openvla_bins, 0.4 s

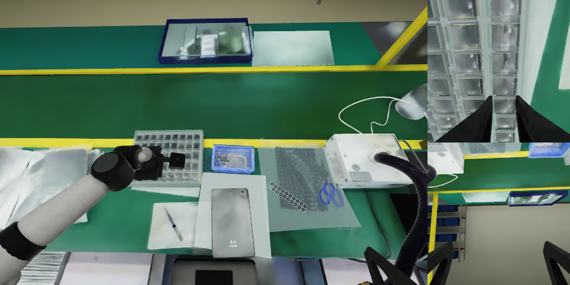R 243 146 224, 6 -41 91, -100 -5 4, 89. L -182 99 606, 10 47 87, 0 88 -48, 22. Camera 652, -3 -47 -88

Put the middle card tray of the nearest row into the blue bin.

128 128 128 128 128 128 253 129 133 134 128 123 131 48
